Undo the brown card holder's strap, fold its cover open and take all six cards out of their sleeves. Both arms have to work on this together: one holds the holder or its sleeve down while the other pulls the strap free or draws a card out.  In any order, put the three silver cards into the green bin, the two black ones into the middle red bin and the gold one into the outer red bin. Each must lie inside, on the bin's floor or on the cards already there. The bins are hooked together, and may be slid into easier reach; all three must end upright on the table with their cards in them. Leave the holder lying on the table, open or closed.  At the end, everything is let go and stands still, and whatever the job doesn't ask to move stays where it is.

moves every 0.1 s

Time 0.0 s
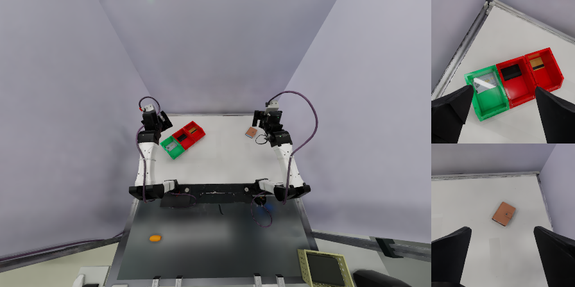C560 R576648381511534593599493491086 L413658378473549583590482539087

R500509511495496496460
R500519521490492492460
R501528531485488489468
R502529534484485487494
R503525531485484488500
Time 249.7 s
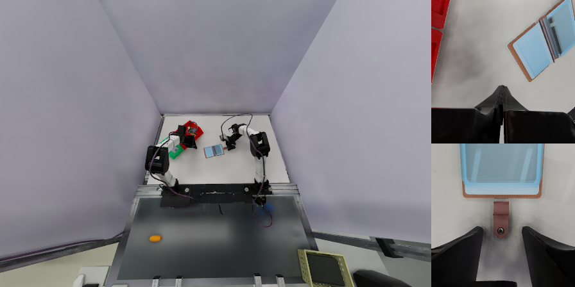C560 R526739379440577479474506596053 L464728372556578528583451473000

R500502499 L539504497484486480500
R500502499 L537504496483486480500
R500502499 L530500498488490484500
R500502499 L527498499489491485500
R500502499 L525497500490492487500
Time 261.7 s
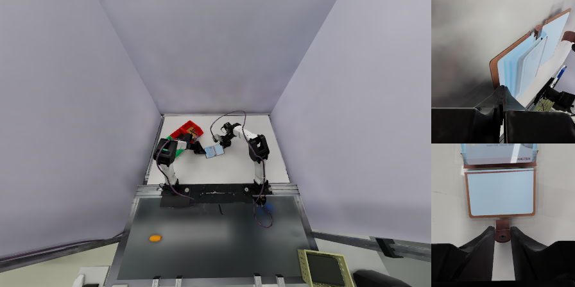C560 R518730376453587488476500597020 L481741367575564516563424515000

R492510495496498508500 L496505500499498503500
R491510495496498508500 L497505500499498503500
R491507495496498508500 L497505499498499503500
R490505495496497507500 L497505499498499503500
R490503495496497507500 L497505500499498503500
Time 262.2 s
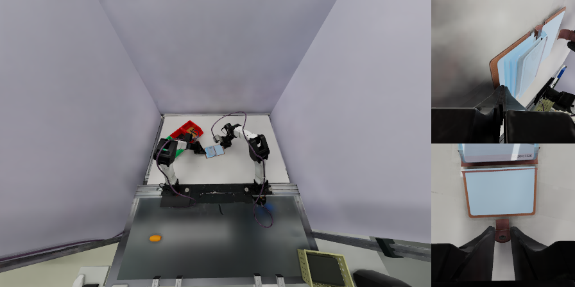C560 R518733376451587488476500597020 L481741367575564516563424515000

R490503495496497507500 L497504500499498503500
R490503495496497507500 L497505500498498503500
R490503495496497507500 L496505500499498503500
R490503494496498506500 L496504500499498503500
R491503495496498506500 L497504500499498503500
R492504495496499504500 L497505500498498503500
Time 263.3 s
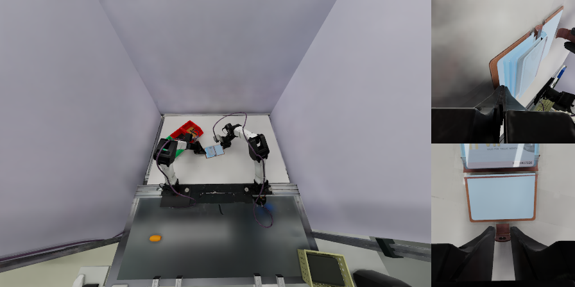C560 R516733376446583485475501597020 L481741367575564516563424515000

R499499498 L497505499498499503500
R501499498 L496505500499498503500
L497504500499499503500
L497505499498499503500
R502499500 L497505499498499503500
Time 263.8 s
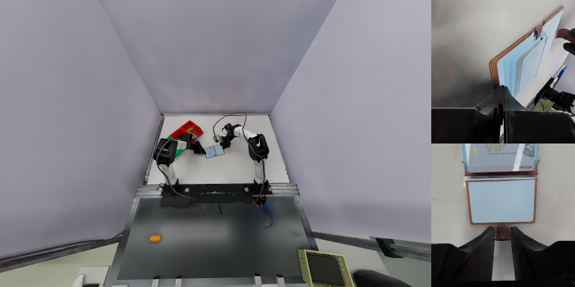C560 R515733376445582484474501597020 L481741367575564516563424515000

R502499500 L497505500498498503500
R503499501 L497505500499498503500
R504500501 L497505500499499503500
R504500501 L496504500498498503500
R504501501 L496505500498498503500
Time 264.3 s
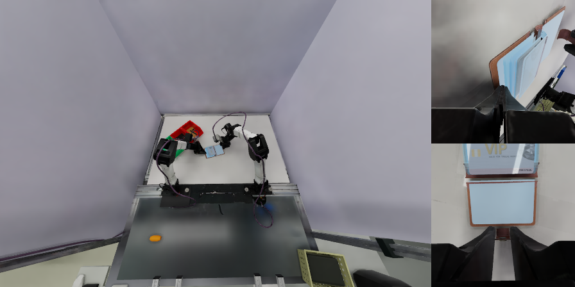C560 R515733376445582484474501596020 L481741367575564516563424515000

R504502501 L497505500498498503500
R504502501501501498505 L497491499499499502500
R504502501 L497478500
R504502501 L498464500499499501500
R504501501 L500449501500499500500
R504501501 L503441504503500496500
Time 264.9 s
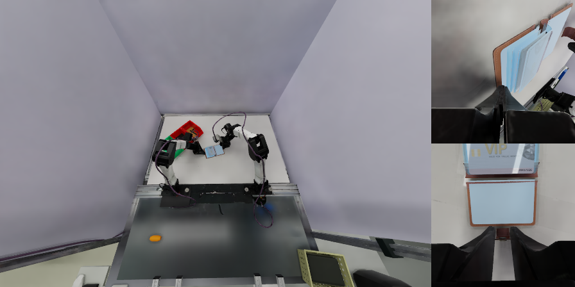C560 R515733376445582484474501596020 L479738365571569514566428520000

R503502501502501492500 L501440511506499496511
R503502501504501486500 L497447513507499496511
R502502501505501483500 L484455518507496500510
R502501501504501482500 L473459524509494503500
R504502502504501483500 L466460529511493506500
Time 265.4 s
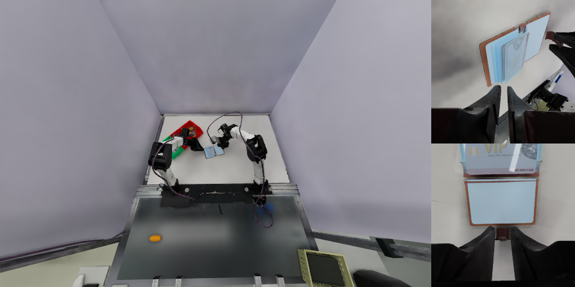C560 R513733375457590488473500596020 L474729370567572520568430521011

R506504502503502483500 L463458528512494507500
R507504502504502483500 L462458525512495508500
R507503502504502483500 L461459522512495509500
R507503503504502482500 L460458518511495509500
R507503503504502482500 L459457516511495510500
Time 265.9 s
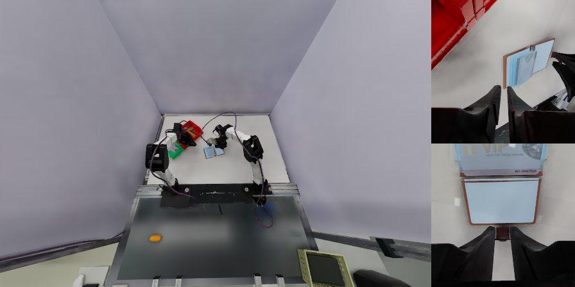C560 R513733375474596493473500596020 L458723378554579530576439523011

R508504503504502482500 L459457514511496510500
R508504503504502482500 L458456511510496510500
R508503503504502482500 L458456508510496510500
R508502503504502482500 L458456505509496510500
R510502498503510487500 L472462503508498507500
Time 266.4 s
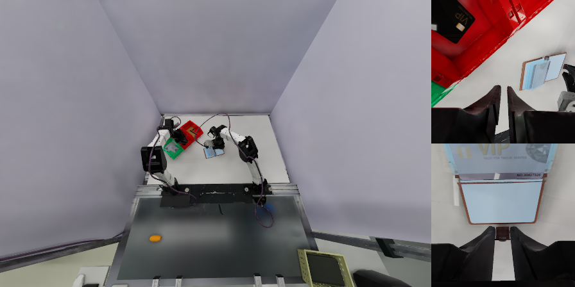C560 R512734375492600497474501596020 L441716381539584537582450527011

R512501493501518491500 L486467502508499503500
R513500488500524495500 L497472502507501500500
R515500486500528496500 L501473503507501499500
R515499484500530496500 L502473504508501498500
R511494485502531497500 L502472506509501498500
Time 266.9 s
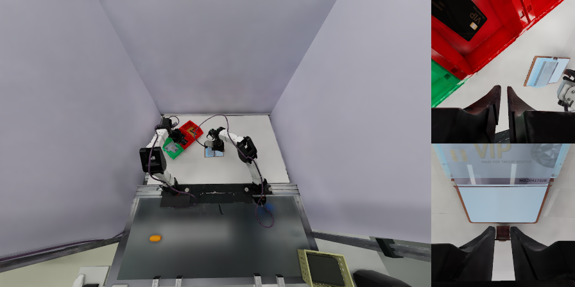C560 R514737370497600497499503600020 L439714380535586537584453527011

R509490485503531498500 L503474506508501498500
R507490485503531499500 L503480506506501498500
R505490486503531499500 L503490503503501497500
R503490487503531500500 L503500499
R501490488503531500500 L502504498
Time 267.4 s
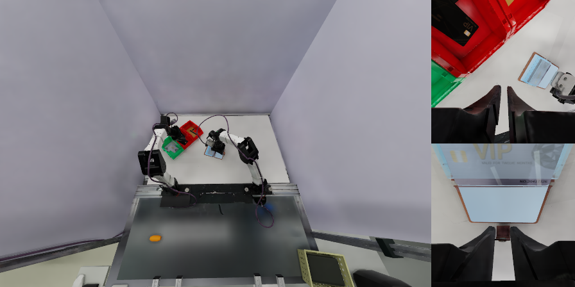C560 R514737364498600497534504594020 L439707382537582544584450523011

R500490489504532500500 L501504498
R499490490504532500500 L501505498
R498490490504532499500 L500505498
R497491491504531500500 L500505498
R496491492504531500500 L500505499
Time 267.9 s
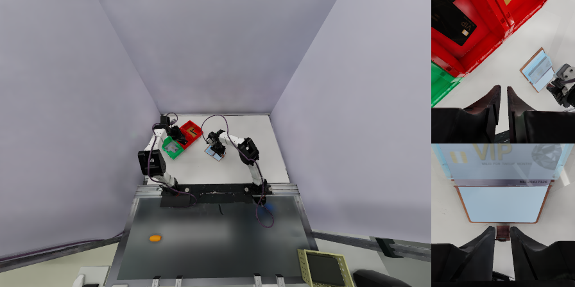C560 R513737358499600497564503577020 L439707382538582543583449523011

R495491493504531500500 L500505499
R494490494505531500500 L500504499
R493491495505531500500 L500504500
R493491496505531499500 L500503500
R492491498505532500500
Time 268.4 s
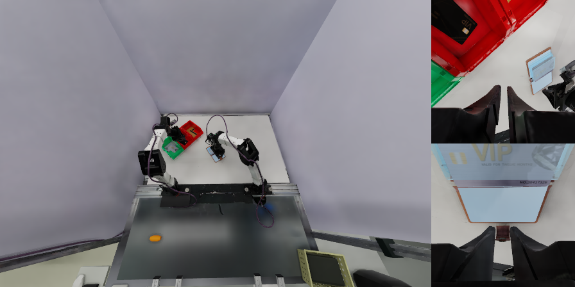C560 R509737354500600497586502550020 L439708381538582543583450523011

R492491500505532500500
R491491501505532500500
R491491503505531499500
R490491504505531499500
R489491506505531499500
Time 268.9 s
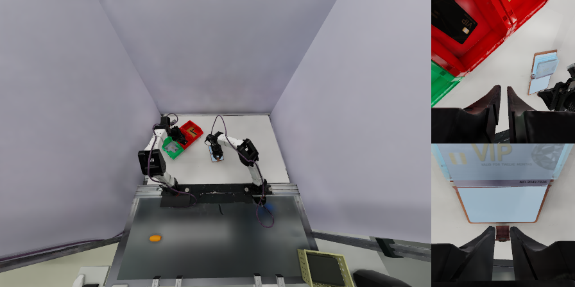C560 R505737352500600498598501518020 L439708381538582542583450523011

R489491508505532499500
R490492509504532499500
R491494508503531498500
R491496506501531498500
R492499506498531498500
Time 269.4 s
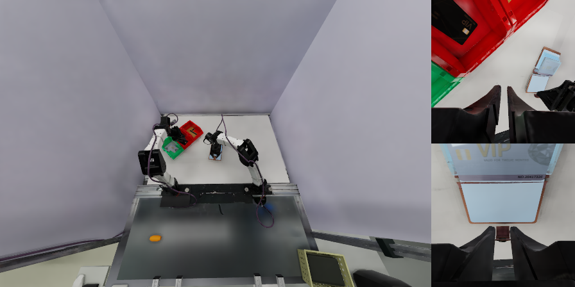C560 R500734355498600502598502482020 L439708382538582543583450523011

R493502505496530498500
R494504505493530498500
R495503506492530499500
R495502507491530501500
R496501508491530502500
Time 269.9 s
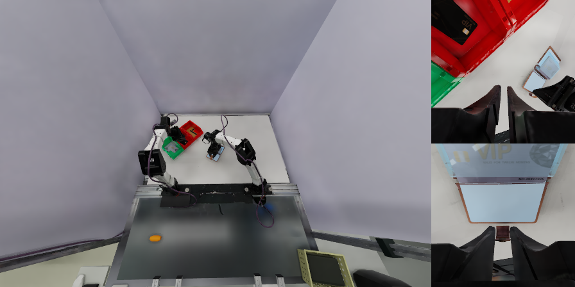C560 R495734355497600497588501452020 L439708382538582543583450523011

R498501512492531503500
R500501514492531503500
R500502516492531503500
R500503517493531504500
R500505519494531504500
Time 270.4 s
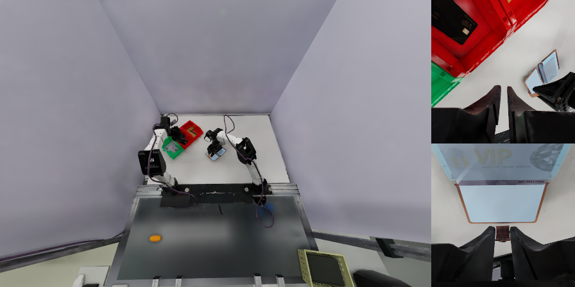C560 R492733358488599490567501426020 L439708382538582543583450523011

R501506521494531504500
R503507520495529504500
R504506519496527504500
R506505518497524504500
R506502518499523504500
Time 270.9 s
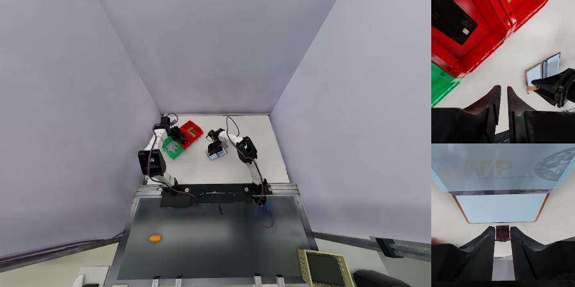C560 R491737362480597488543498410020 L439708382538582543583450523011

R506497520500522504500
R505493520500522505500
R504488518502517505500
R505488516503512503500
R506488513503507503500
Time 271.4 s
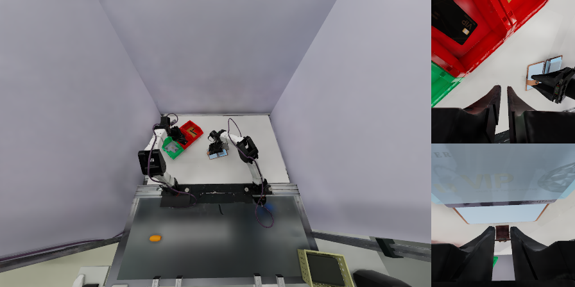C560 R490739364476596489526496404020 L439708382538582543583450523011

R506488511503505502500
R506488510503504502500
R506488509503503502500
R506488508503502502500
R504491506
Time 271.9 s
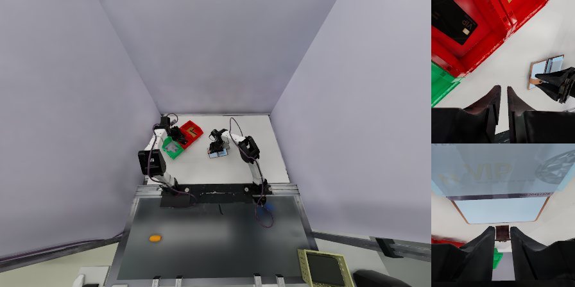C560 R492736367474596492522498403020 L439708382538582543583450523011

R501496503
hold
R499504499
R499504499
R499503499
R499503499
R499503500
R499503500
R500503500
R500503500
R500503500
R500503500
R500503500
R500503500
R500502500
R500502500
R500502500
R500502500500500499521
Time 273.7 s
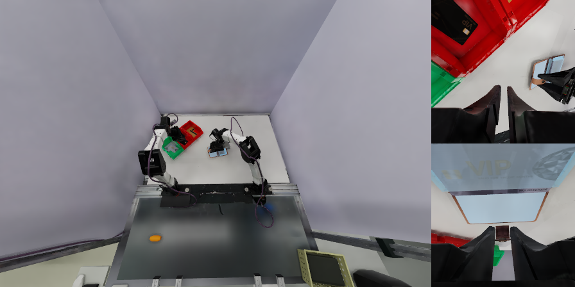C560 R492735367473596493522499402022 L439708382538582543583450523011

R500502500500500499521
R500501500499500499516
hold
hold
R500497499
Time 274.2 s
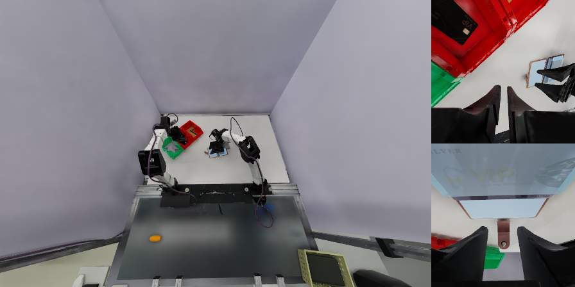C560 R492736368474596493522499402040 L439708382538582543583450523011

R500496499
R501482498
R502468498
R501461498
R504465497500496502460
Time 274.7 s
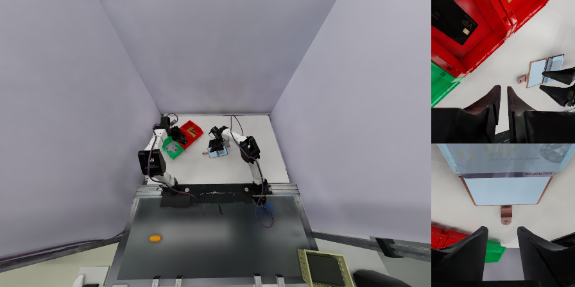C560 R491730369473596494522500403033 L439708382538582543583450523011

R507471495500492503460
R511480494500486506475
R511483496501480510500
R512486499503477514500
R512489499504475515500
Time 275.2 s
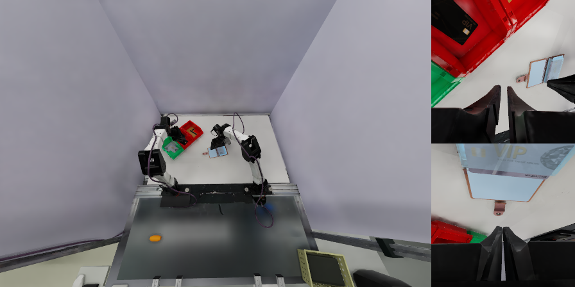C560 R495727369470595488539501408000 L439708382538582543583450523011

R511492497504474516500
R511495495505473517500
R511498495505473518500
R512500496506474518500
R512500498508475519500
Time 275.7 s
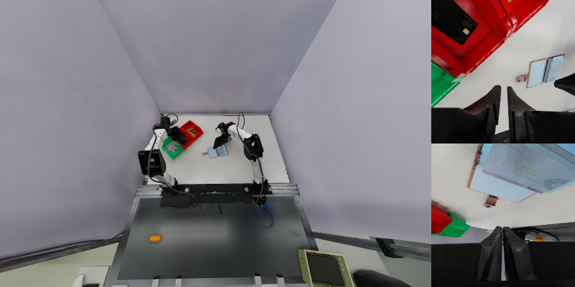C560 R500725370458589483563515423000 L439708382538582543583450523011

R512502499509475519500
R512502499510475519500
R512501500511476520500
R511503500511478519500 L513505504500501498500
R511504499510480518500 L527510508500502495500
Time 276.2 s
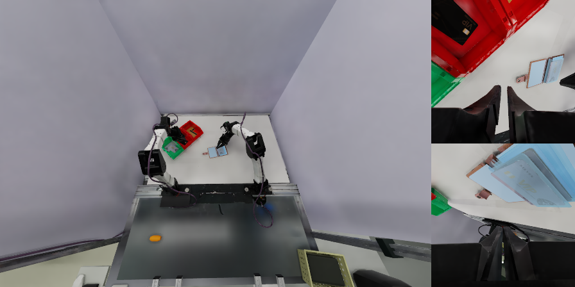C560 R506725371448583481576535445000 L440709382538582543583449523011

R508503499509483516500 L531513510500503494500
R508503500509484516500 L539515510500504493500
R508504500509484516500 L541513511500503491500
R508504500508486515500 L537509511501502491500
R509505500509486515500 L541509509501503490500
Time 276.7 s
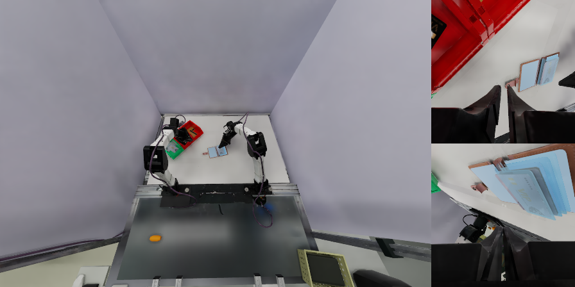C560 R510726372440577480578551464000 L453716384544581538581446521011

R509505500510486516500 L543509507501504489500
R508505500509488515500 L540508506501504489500
R508506501510488516500 L543509503500504489500
R509507502511487517500 L544509502499504489500
R508507502511488516500 L541507501499504489500
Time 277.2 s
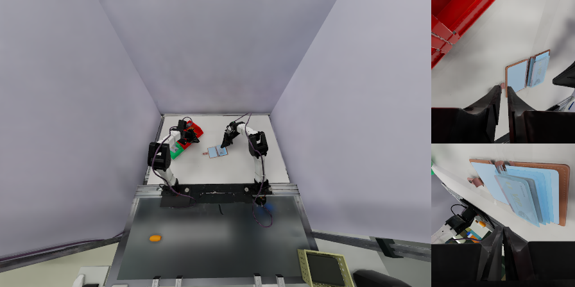C560 R514727374433571479574564481000 L468722384552578535578440518011

R509507503512488517500 L544507498499504489500
R509507503513488517500 L544508496499504489500
R507506502512489516500 L540506496499504489500
R508506503513490517500 L542507493498505489500
R508506502513490517500 L543507492497505489500
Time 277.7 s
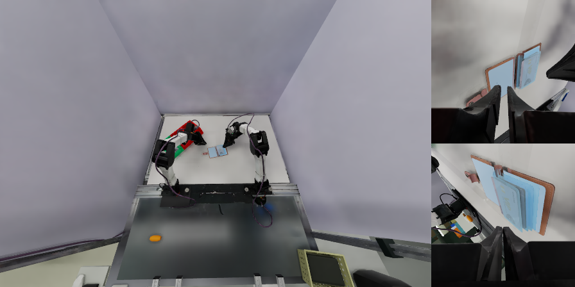C560 R518729376427565480566575500000 L482727382560574529573434517011

R507505502512491517500 L539506491498505490500
R504504501509493513500 L542506487497505489500
R500502499505495510500 L539505486497505489500
R497501497503497508500 L537505487497505490500
R497500497501498507500 L527501492498504492500
